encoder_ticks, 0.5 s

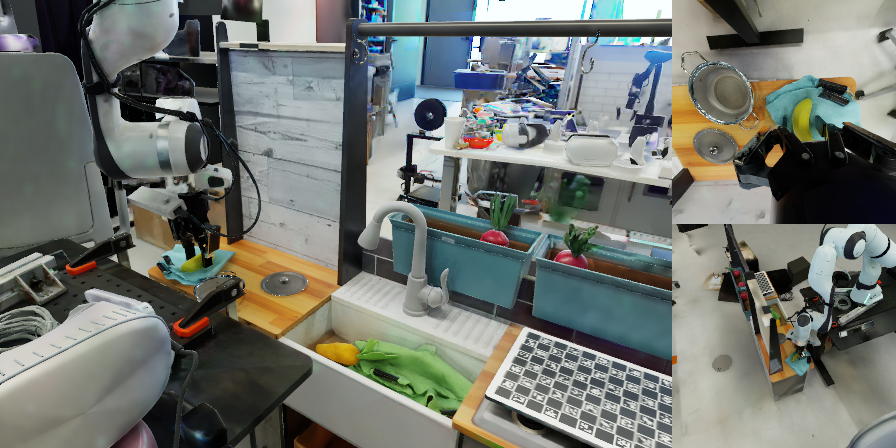R joints 7 55 11 -109 -32 161 43, 532 217 31, 0 0 -100, -3 100 0, 50. Camera 18 -554 497, 73 56 -40, 61 -80 0
2129,2672,2179,811,1684,3885,2536,50

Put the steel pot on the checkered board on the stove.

2085,2579,2196,721,1702,3879,2524,49
